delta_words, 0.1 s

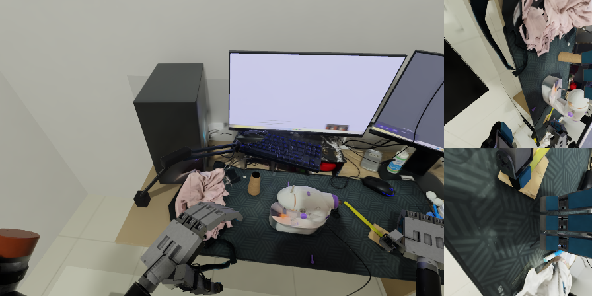R 593 723 339, 24 96 12, -86 27 -44, 31, tips -98 -65 136, -97 -108 134, -71 -124 130, -45 -140 127. L -22 589 216, 42 91 0, 10 -5 99, 145, tips -105 36 147, -158 206 126, -127 222 126, -95 235 127. Base. Camera 743, -1 66 75, 100 1 0

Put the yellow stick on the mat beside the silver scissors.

R left 1 away 2 open 3t499500500i500500500m500500500r500500500 L right 0 close 1t500500500r500500500 B500500500
